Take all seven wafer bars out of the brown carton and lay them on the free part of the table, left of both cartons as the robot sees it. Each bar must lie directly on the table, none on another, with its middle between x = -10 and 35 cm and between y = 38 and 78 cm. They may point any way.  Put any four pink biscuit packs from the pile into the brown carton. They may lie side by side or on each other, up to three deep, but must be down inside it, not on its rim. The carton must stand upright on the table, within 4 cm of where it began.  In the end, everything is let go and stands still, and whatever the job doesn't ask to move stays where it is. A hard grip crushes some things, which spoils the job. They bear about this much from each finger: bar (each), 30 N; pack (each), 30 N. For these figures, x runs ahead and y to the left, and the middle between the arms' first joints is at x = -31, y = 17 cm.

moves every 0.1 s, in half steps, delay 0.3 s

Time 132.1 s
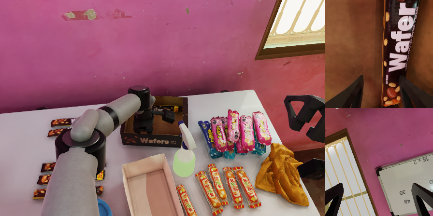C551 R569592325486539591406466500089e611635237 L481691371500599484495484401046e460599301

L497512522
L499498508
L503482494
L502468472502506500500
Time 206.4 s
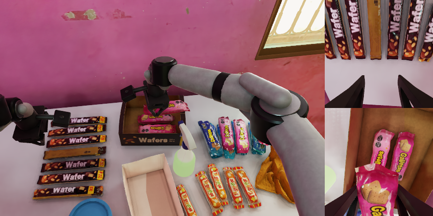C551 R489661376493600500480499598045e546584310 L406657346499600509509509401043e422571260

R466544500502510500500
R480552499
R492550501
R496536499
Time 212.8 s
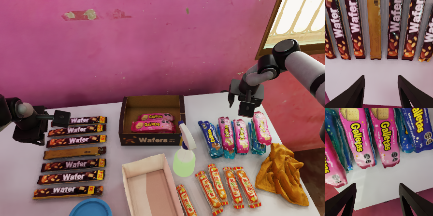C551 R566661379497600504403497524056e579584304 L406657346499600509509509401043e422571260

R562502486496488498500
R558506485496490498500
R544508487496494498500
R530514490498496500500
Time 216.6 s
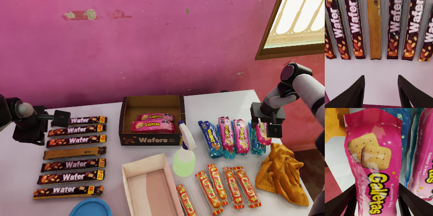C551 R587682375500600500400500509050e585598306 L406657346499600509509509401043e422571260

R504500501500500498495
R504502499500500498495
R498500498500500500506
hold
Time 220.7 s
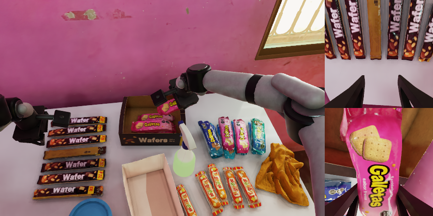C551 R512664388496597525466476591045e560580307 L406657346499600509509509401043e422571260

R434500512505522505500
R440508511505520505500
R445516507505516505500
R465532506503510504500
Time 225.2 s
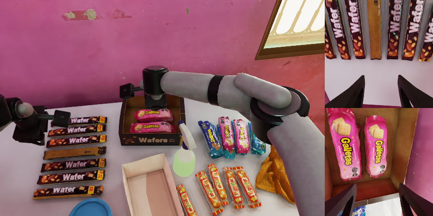C551 R491658383498595532494468595055e546581308 L406657346499600509509509401043e422571260

hold
hold
hold
hold
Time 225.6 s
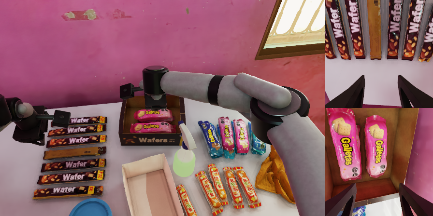C551 R491658383498595531494468595055e546581308 L406657346499600509509509401043e422571260

hold
hold
hold
hold
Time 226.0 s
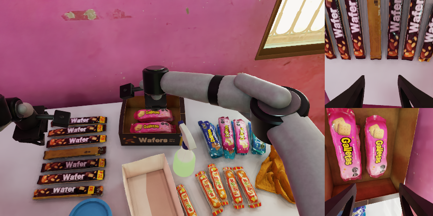C551 R491658383498595531494469595055e546581308 L406657346499600509509509401043e422571260

hold
hold
hold
hold
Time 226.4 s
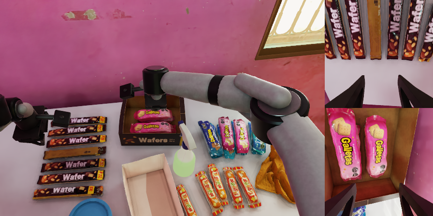C551 R491658383498595531494469595055e546581308 L406657346499600509509509401043e422571260

done
